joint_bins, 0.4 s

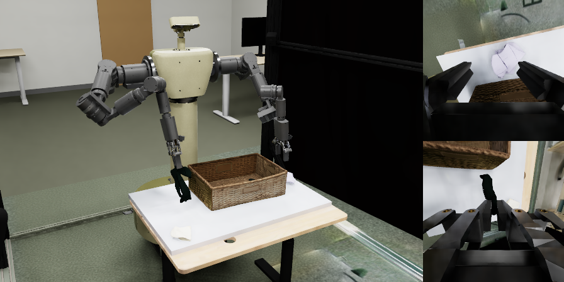R joints -26 66 45 -97 52 109 -37, 500 -248 214, 32 7 -94, 95 -7 32, 8. L joints -124 -83 130 -101 -26 124 -126, 441 343 111, 2 9 -100, 98 -20 0, 75. Camera 1909 -836 874, -83 44 -34, 47 88 0

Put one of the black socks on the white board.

109 113 123 110 117 111 132 0 128 128 128 128 128 128 128 255
